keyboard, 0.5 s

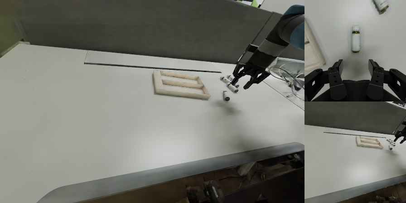R 485 256 491, 0 100 0, 97 0 -26, 50. Camera 371, 14 67 73, 98 -20 0

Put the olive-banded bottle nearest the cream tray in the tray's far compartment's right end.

> d10 f53 w39 e2 x1
